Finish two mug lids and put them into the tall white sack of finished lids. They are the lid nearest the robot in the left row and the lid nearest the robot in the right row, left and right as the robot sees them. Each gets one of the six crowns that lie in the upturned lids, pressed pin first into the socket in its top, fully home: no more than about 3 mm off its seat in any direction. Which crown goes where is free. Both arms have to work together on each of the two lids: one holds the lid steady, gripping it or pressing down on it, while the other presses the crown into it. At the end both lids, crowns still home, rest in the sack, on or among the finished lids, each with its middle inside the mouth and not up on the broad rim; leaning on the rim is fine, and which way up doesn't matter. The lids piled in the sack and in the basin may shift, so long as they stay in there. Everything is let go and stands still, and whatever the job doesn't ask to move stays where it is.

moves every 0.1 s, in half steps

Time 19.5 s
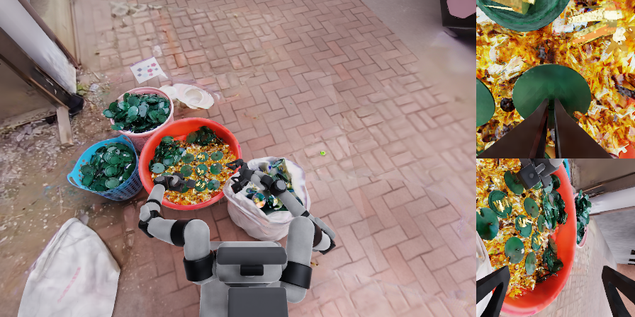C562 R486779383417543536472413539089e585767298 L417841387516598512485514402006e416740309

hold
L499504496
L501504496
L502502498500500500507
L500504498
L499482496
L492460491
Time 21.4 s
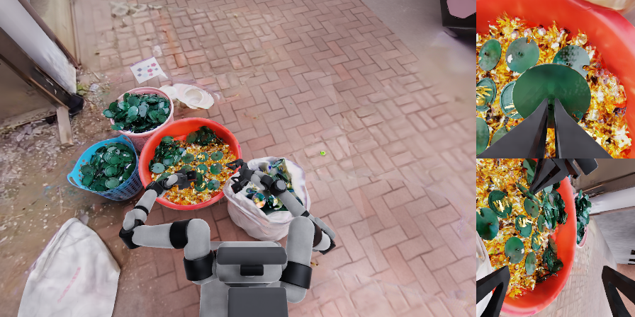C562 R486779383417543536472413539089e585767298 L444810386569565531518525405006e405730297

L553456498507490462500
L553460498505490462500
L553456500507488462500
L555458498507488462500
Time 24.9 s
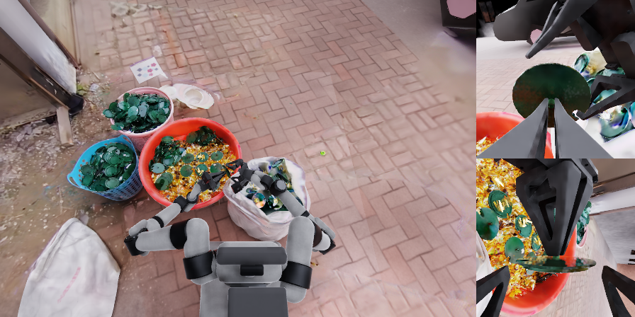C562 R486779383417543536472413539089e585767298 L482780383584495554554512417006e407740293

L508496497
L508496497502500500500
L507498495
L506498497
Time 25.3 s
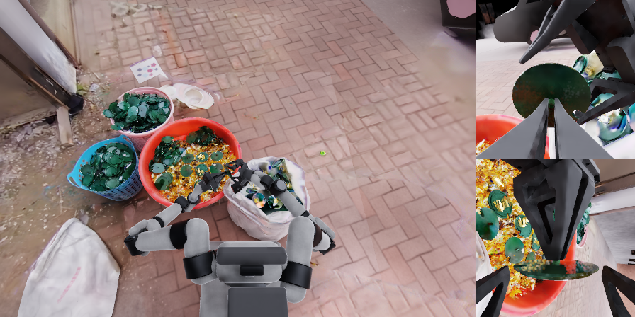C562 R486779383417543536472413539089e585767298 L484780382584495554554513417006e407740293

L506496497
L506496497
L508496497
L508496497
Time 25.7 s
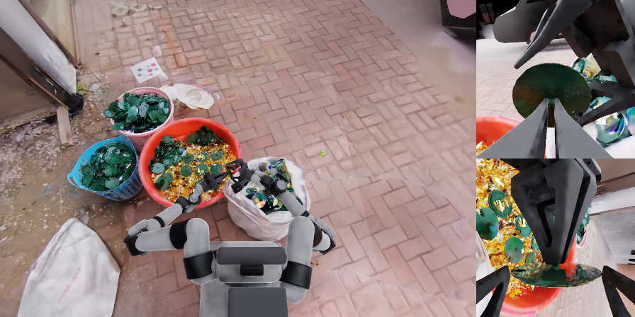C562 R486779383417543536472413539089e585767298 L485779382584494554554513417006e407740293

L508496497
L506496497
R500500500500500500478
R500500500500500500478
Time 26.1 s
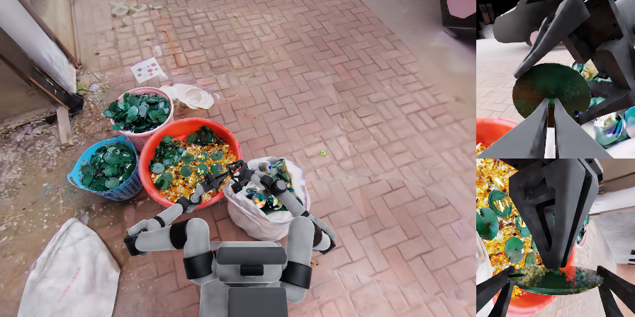C562 R486779383417543536472413539077e585767298 L486778381584494554554513417006e407739292

R500500500500500498489
R500500500500500500491
R500500500500500500491
R500500500500500500491
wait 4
L498500500500500500525
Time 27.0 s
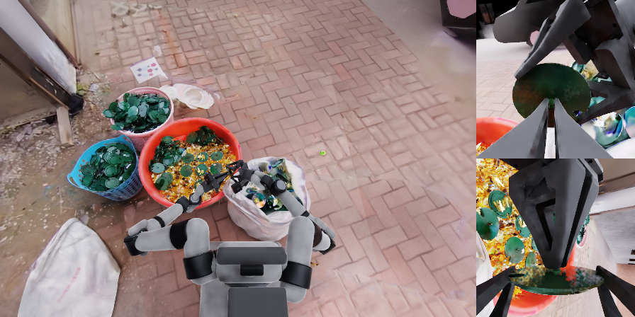C562 R486779383417543536472413539076e585767298 L486778381584495554554513417011e407739292

L498502500500500500525
L500500500500500498515
hold
hold
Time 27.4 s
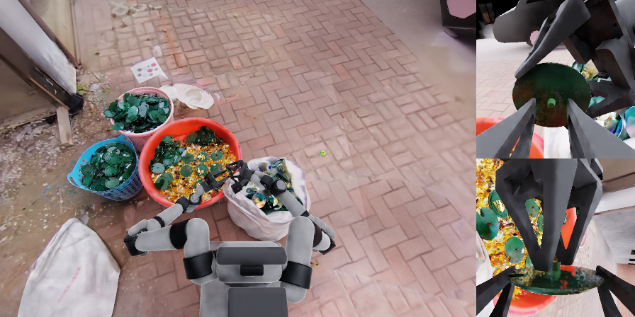C562 R486779383417543536472413539076e585767298 L486778381584495554554513417030e406739292

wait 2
L480506489498498502500
L458512479495496507500
L450528481484492515500
L455536490477488520500
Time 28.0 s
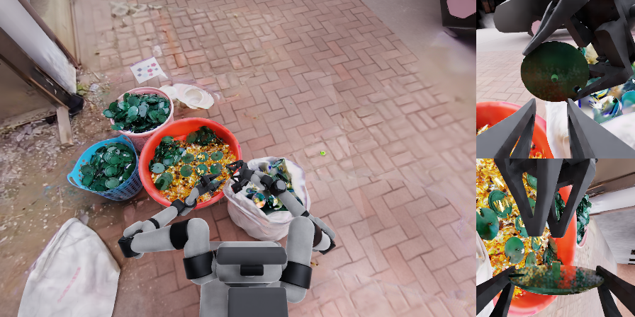C562 R486779383417543536472413539076e585767298 L479783378582504557556511418030e404733290

L465536500474486523500
L467528508476486525500
L471528509476486525500
L471530507476484525500
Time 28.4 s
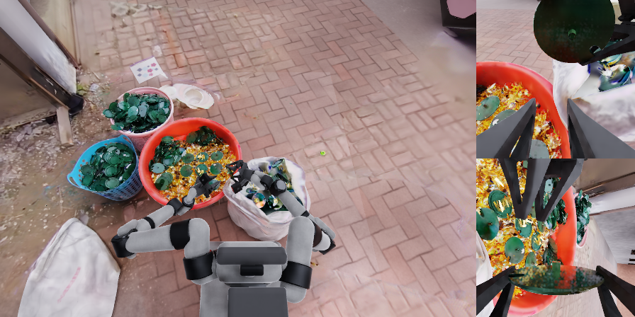C562 R486779383417543536472413539076e585767298 L472791378573530561562507422030e402725289

L473530507476486525500
L475530507476486525500
L473528509476486523500
L477528506476486523500
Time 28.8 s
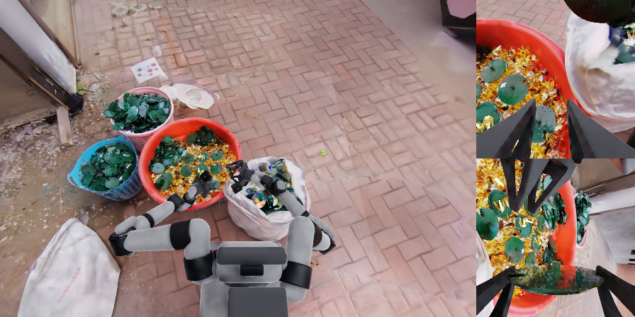C562 R486779383417543536472413539076e585767298 L466799379559554560569505428030e402721290

L477528508478486524500
L483528507478488522500
L483528507476488523500
L481530508476486523500
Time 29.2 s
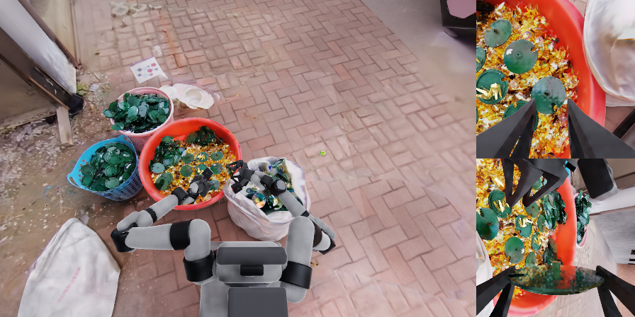C562 R486779383417543536472413539076e585767298 L461805380542573553574506433030e404721294

L475532509476486523500
L477532508476486523500
L478530512478486524500
L480528512478486524500
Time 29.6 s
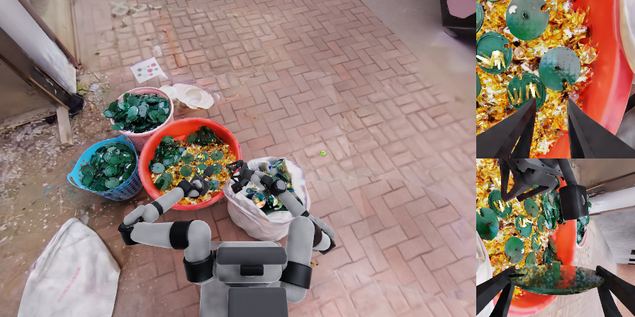C562 R486779383417543536472413539076e585767298 L455814380523588541579508439030e407725300

L478526514478486522500
L478526514478486522500
L480526514478488522500
L486526513479490520500
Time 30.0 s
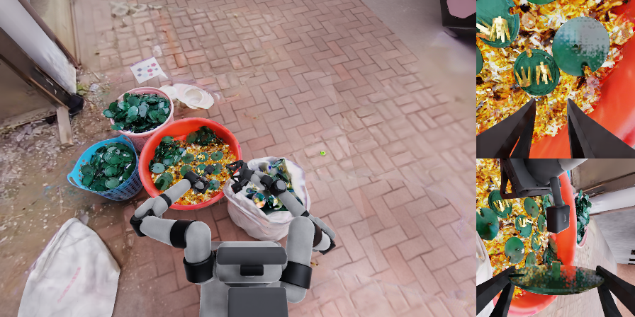C562 R486779383417543536472413539076e585767298 L449820381503596526582512445030e413730308

L496514511490492512500
L500512510495494507500
L497518507493496505500
L491520508493496507500
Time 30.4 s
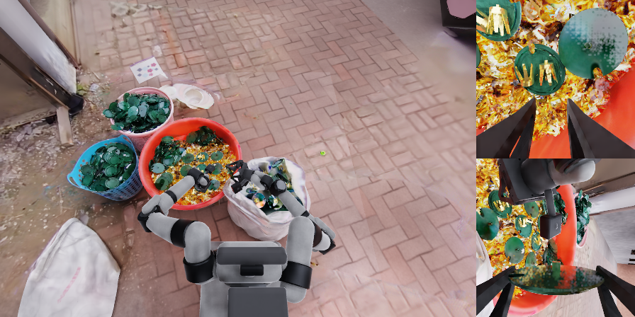C562 R486779383417543536472413539076e585767298 L447824382496598521584514447030e417734313

L497508507
L501506506e506518499
L497510507e504520497
L504516499
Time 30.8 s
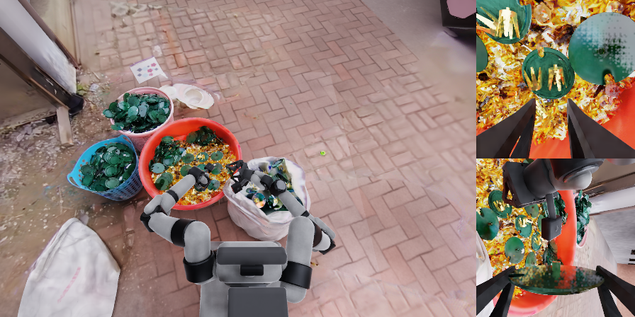C562 R486779383417543536472413539076e585767298 L447825384495598521584516448030e419736313

L507516495
L500514498
L496514501
L502514500
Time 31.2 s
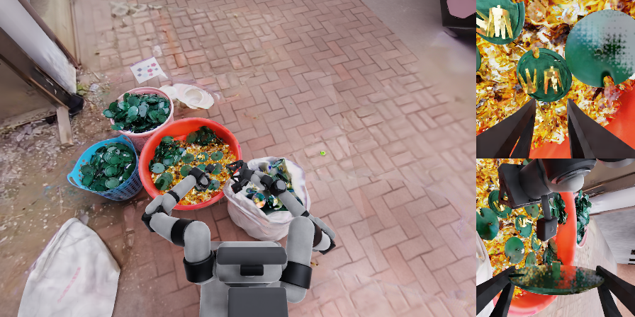C562 R486779383417543536472413539076e585767298 L447827384495598521584516448030e420737314

L504510499
L504506497e504514497
L502504498
L504502497
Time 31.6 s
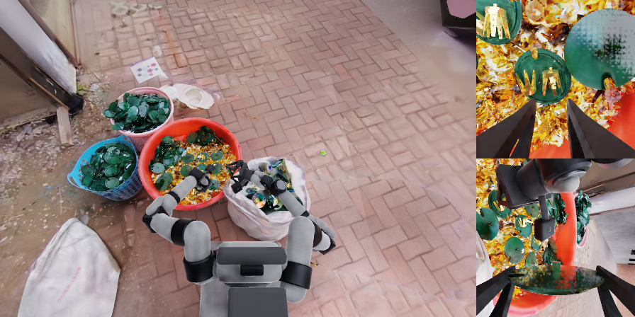C562 R486779383417543536472413539076e585767298 L447828384495598520584515448030e420739313

hold
hold
hold
hold
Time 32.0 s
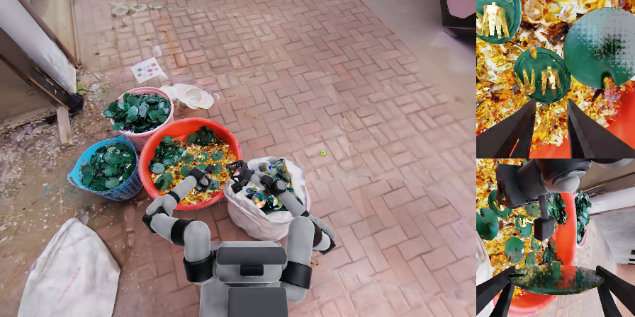C562 R486779383417543536472413539076e585767298 L447828383495598520584515448030e420739313

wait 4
L498506500501494492500
L494512503501490484500
L494520503502488479500
L486526501501488484500
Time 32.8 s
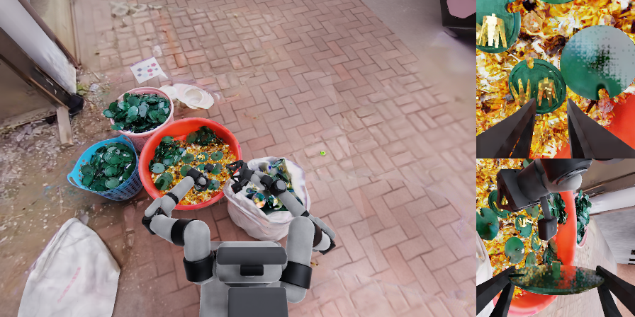C562 R486779383417543536472413539076e585767298 L448830385505597522588507452030e419740312

L487532498499492492500
L494534501
L497524505
L503514506
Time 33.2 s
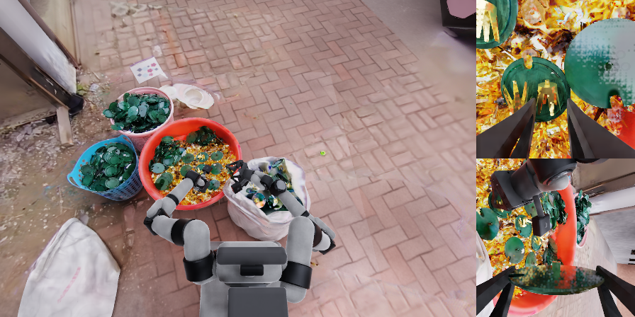C562 R486779383417543536472413539076e585767298 L447835385506598521589504454030e420743312

L497506505
L494504501
L494502501502498500479e499510494
L494502501502498500479e499508494
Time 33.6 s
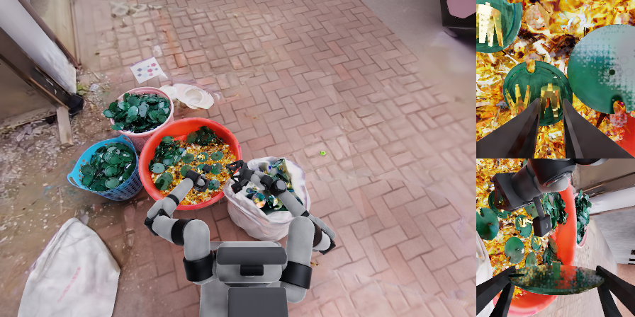C562 R486779383417543536472413539076e585767298 L447835386506597522589504455022e420743312

L499504496500500500488
L499504496498500500488
L497502496498500500488
L495504497
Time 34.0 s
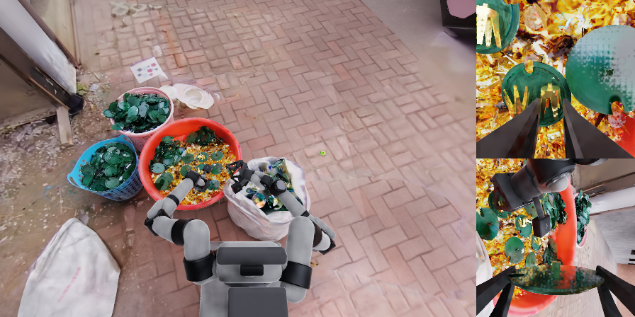C562 R486779383417543536472413539076e585767298 L447835386507597522589504455022e420744311

L497504496
L497482492
L494458489
L499434486500504498490
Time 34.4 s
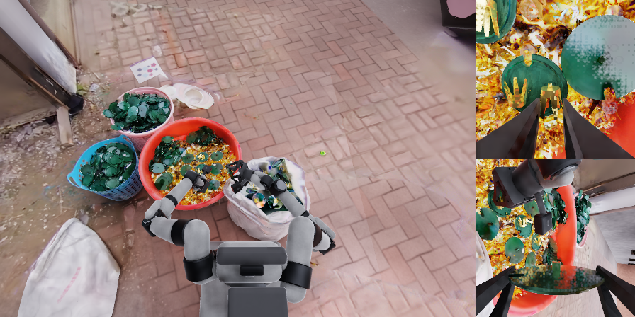C562 R486779383417543536472413539076e585767298 L447832383508598520589502454021e418741310

L502418489499508496490
L513408483490516490490
L524404477485524482490
L531400480484526481490
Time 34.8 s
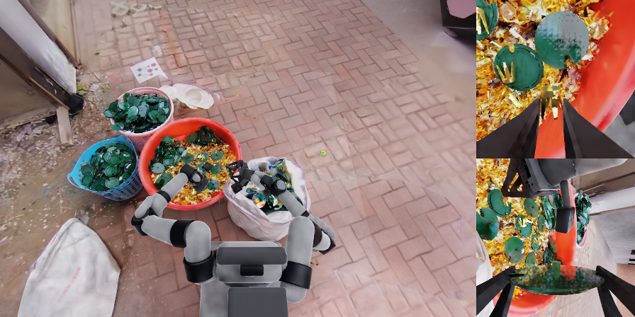C562 R486779383417543536472413539076e585767298 L452815377520598509582488444021e413729309

L529400480485526482490
L529402480485526482490
L531402480485528482490
L531404480485528482490
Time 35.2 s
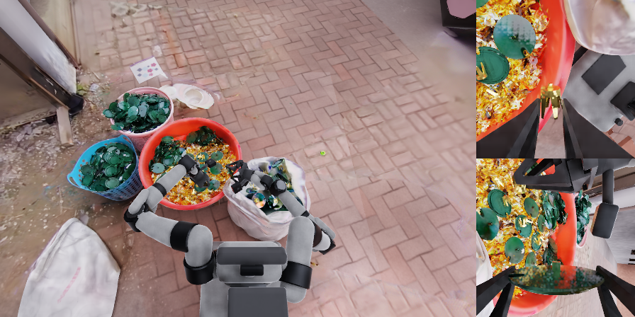C562 R486779383417543536472413539076e585767298 L458797371534593490567468433021e412716310

L531402478484528481490
L531410482485524482490
L530416486489524486490
L529446501494516491490
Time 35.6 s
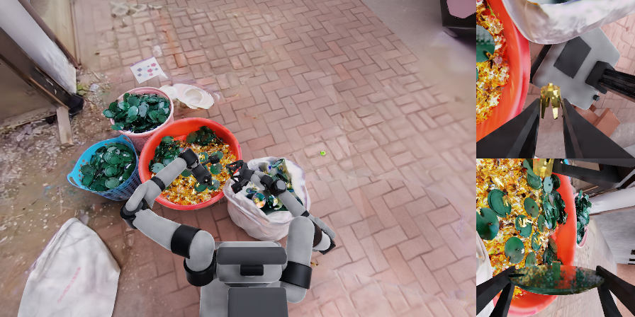C562 R486779383417543536472413539076e585767298 L464780367542587473551453428021e413706310

L529472513499508496490
L525490514
L516494507
L510492510
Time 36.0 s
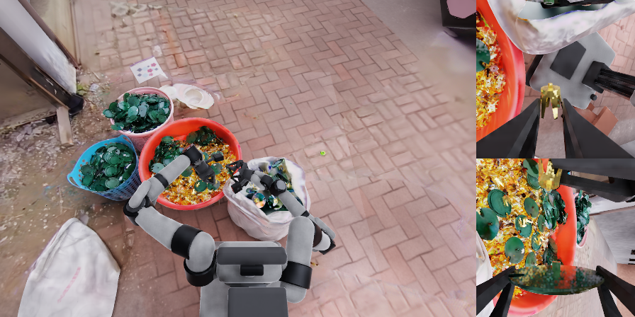C562 R486779383417543536472413539076e585767298 L468779368542586471549451428021e416706313

L511494514
L515494514
L512494512
L511492514
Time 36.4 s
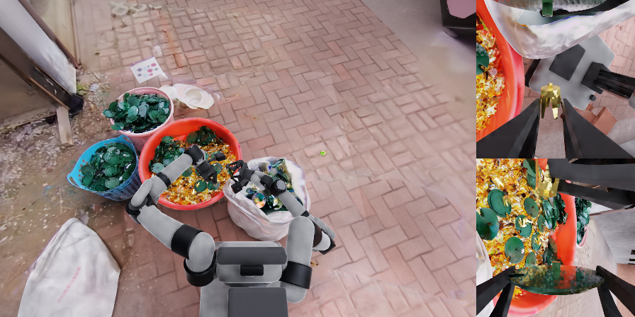C562 R486779383417543536472413539076e585767298 L470779369542585470548451428021e417706314

L511492516
L511492514
L504492513
L500492510
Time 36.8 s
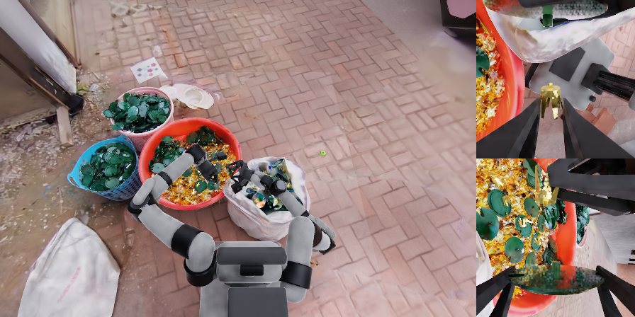C562 R486779383417543536472413539076e585767298 L471779370542586470548451428021e418707315

L500492510
L501492508
L501492508
L501494506
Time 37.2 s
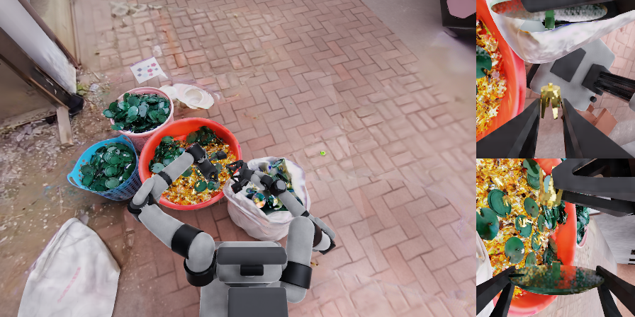C562 R486779383417543536472413539076e585767298 L471779370542586471549451427021e418707315

L503496504
hold
hold
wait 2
L501498504501500492490
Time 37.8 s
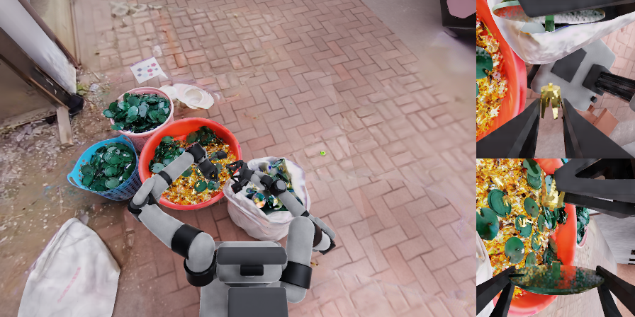C562 R486779383417543536472413539076e585767298 L471778371543586472548452427021e418707315

L503498508500500488490
L503500506500500488490
L498506500498500490490
L507504503497500494490
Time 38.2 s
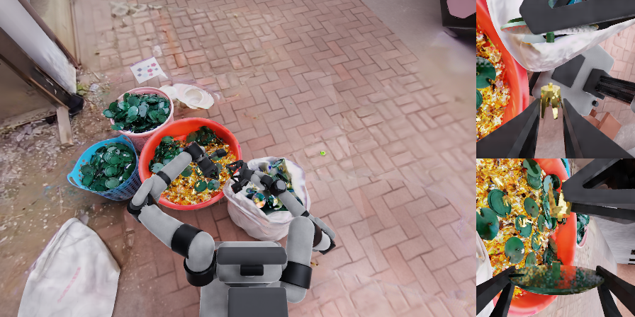C562 R486779383417543536472413539076e585767298 L472777373547584473544451425021e417707315

L515504505
L522502508
L526502509
L521502512
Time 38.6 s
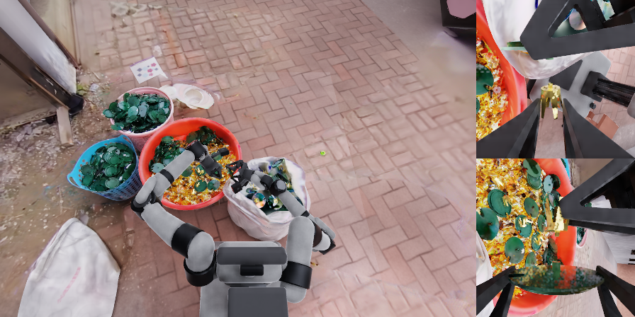C562 R486779383417543536472413539076e585767298 L476777375548583472544449426021e420709318

L519502513
L523502516
L528500519
L530500519
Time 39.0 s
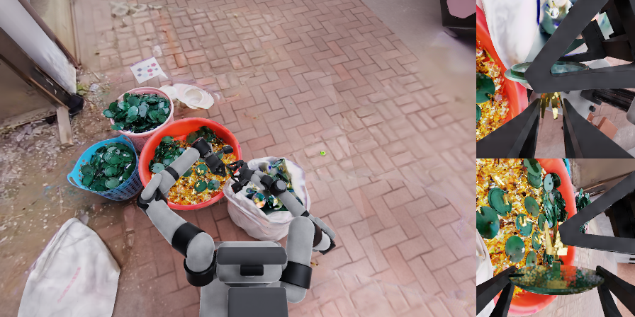C562 R486780383418544537472413540076e585767298 L480778378548583471545449427021e423710321

L525500516
R497500494 L525498514
R493496493 L525494512
R493496493 L522494510
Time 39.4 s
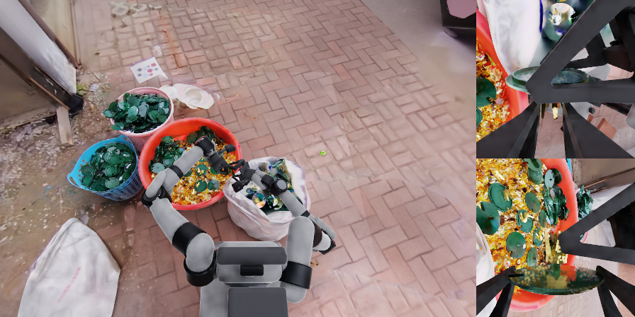C562 R487781384419544538471413540076e585767298 L483779380547583471546449428021e426711324

R490496490 L522494510
R488496488 L522494510
R485494486 L524492510503502495490
R485492484500494502490 L526492509503502495490
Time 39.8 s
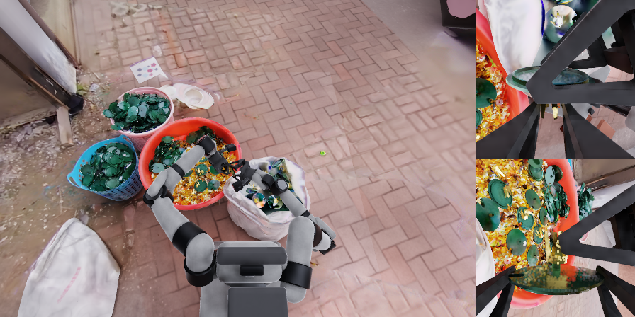C562 R488781385420545539471413540076e585767298 L484779381547583471547449428021e427711325

R483492483500494502490 L524492510503504495490
R482494481499492504490 L522494508503504495490
R480492479499492504490 L521492504503504495490
R480492477499492504490 L521492504503504495490
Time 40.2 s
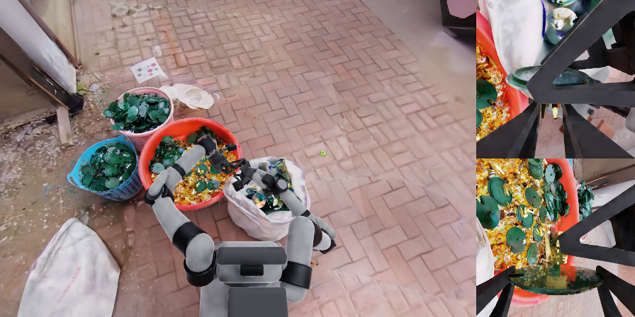C562 R489781386420545540471413540076e585767298 L484779381547583471547449428021e428712325

R480492477499492504490 L521492504503504495490
R480492477499492504490 L521492504503504495490
R480492477499492504490 L519492505503504495490
R480492477499492504490 L519492505503504495490
R480492477499492504490 L519492505503504495490
R480492477499492504490 L508492499503504495490
R480492477499492504490 L496492491503504495490
R480492479501492504490 L485494484503504495490
R485496482 L478498482
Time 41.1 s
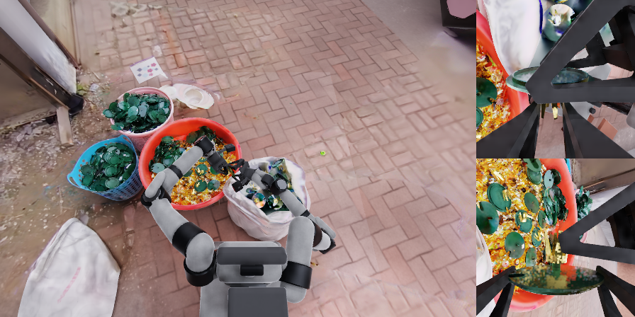C562 R487780384418544538471413539076e585767298 L482778380548583472545449427021e425711323

R490500490 L486500488500502498517
R497502494 L497502494500500498517
L500502498500500498513
R503500504 L499504496
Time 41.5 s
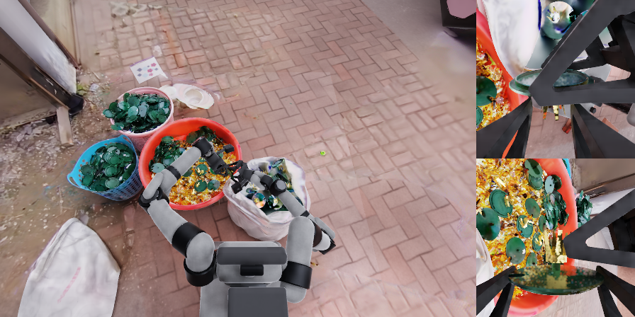C562 R486780382417544536471413539076e585767298 L481777379548583472545449426037e424710322

R503498506
R503500504 L499502496
hold
L480486502
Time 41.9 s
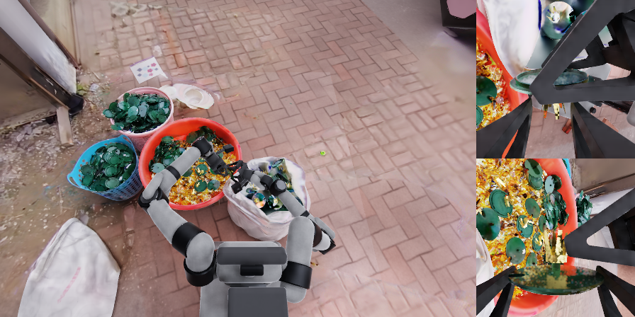C562 R486780382417544536471413539076e585767298 L481777379549582472544449426037e424710322

L462470505500502502500
L447488512505502505488
L443514521507504507488
L454546513505506507494
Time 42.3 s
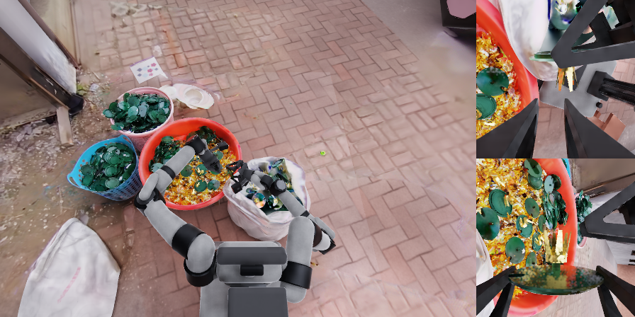C562 R486780383417543536471413539075e585767298 L473776382547584473542452423024e422707320

L467562510503506508500
L477568508503506508500
L477570510506504509500
L485566509505506507500
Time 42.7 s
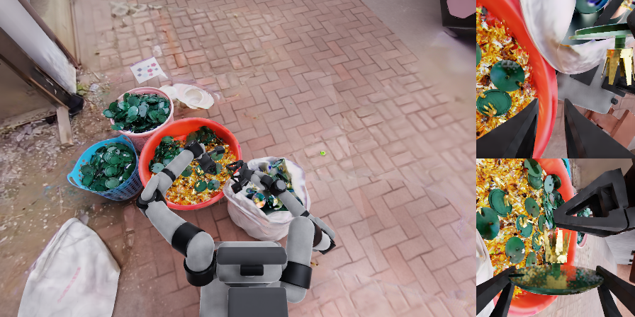C562 R486780383417543536471413539075e585767298 L467788384542587475541457420024e422712320

L483566509505506507500
L479568510505506507500
L481570508505506507500
L481570508505506507500
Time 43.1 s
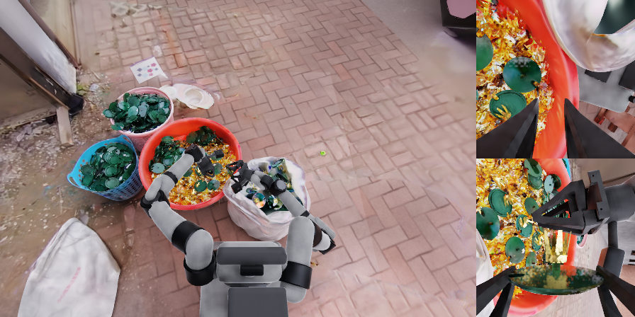C562 R486780383418543536471413539075e585767298 L464800387537590478540463416024e424718322

L483568507505508507500
L483568509505508507500
L483568509505506507500
L487564506505506507500
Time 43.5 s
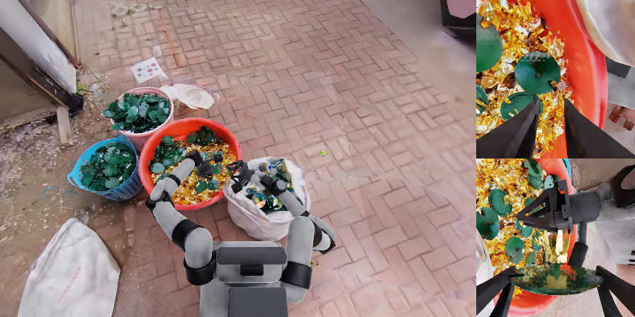C562 R486780383418543536471413539075e585767298 L460813389532593480537468413024e426724323

L489554506505506505500
L493538505
L497532505
L499528504503500504500
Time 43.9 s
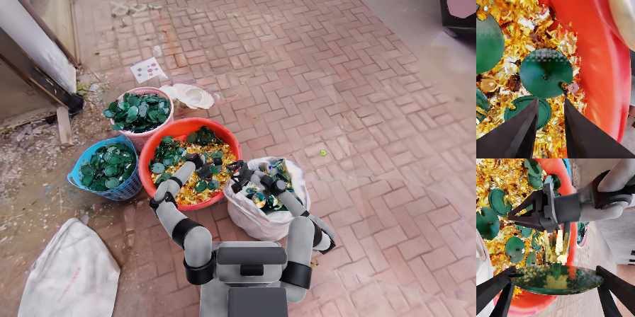C562 R486780383418543536471413539075e585767298 L459820389530593481535470411024e428728324

L502526502
L500518502
L500516500
L500514502
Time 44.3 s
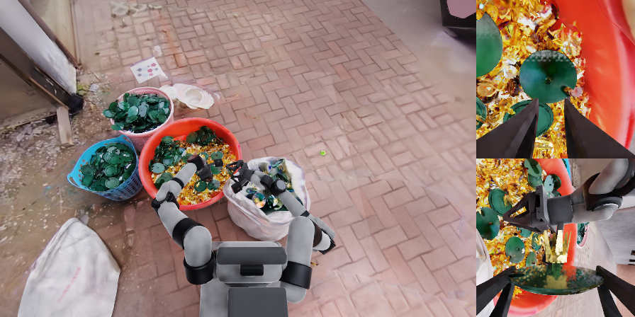C562 R486780383418543536471413539075e585767298 L459823389529594481535471411024e429729324

L502516502
L502514502
L502514500
L500514500
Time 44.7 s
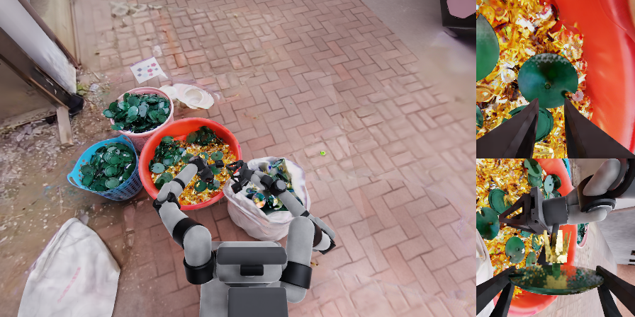C562 R486780383418543536471413539075e585767298 L460825389530594481535471411024e430731324

L500512500
L498508502
L499504504
L499502504
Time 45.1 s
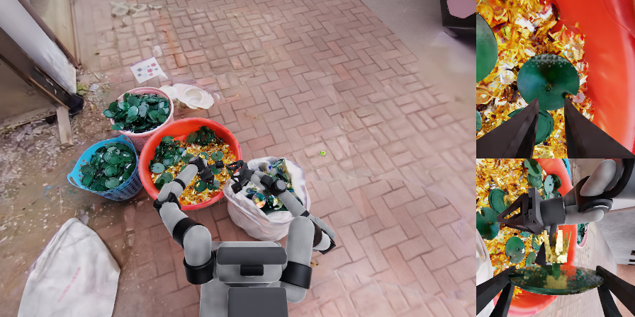C562 R486780383418543536471413539075e585767298 L460826389530594481535471411024e430731324

L498504502
L498502502
hold
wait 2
R503504493502494491490e507492505
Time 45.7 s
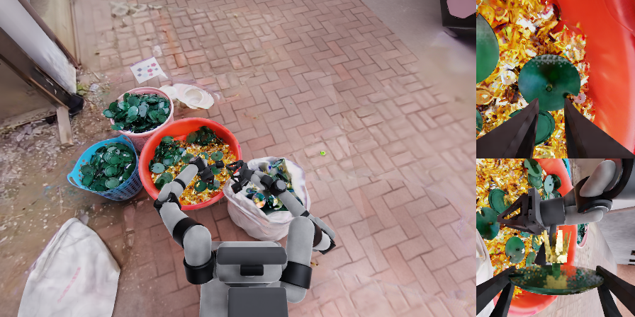C562 R486780383418543536471413539075e585767298 L460826389529594481535471411024e430732324

R513516473511480470490e523472514
R536540451519460438490e544444527
R573554444526448412490e555416533
R623558459532448397490e561398532
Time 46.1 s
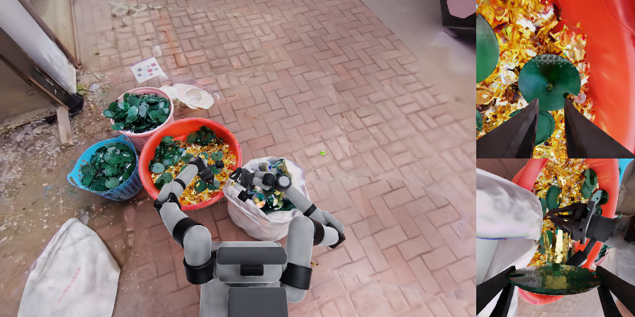C562 R493787374432569524433428517075e592758303 L460826389529594481535471411024e430732324

R663546482535454390490e559390524
R677524500532464397490e549394513
R659500512525474416490e536412506
R606492511517484446490e520444500
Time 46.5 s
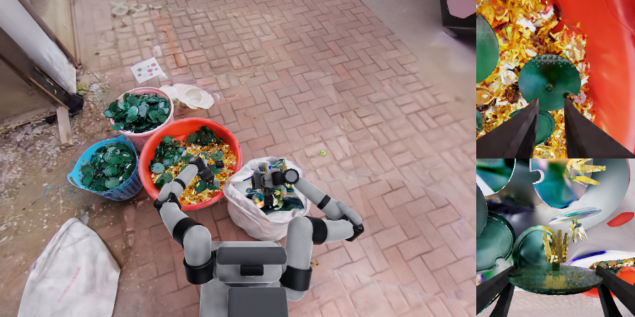C562 R528793374488594532402494483075e602737306 L460826389529594481535471411024e430732324

R543494502506494477490e508476501
R507498495501498494490
R499502492
R497502494
